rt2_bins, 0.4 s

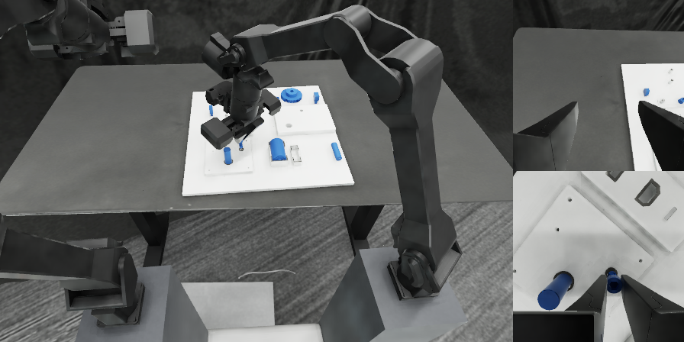R 340 34 56, 16 14 -98, 64 -77 -1, 9. L 357 245 276, 75 -1 -66, -1 -100 1, 49. Camera -171 32 533, 65 -4 -76, -8 -100 -1

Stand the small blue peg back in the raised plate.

0 136 122 129 130 126 123 249 128 128 128 128 128 128 107
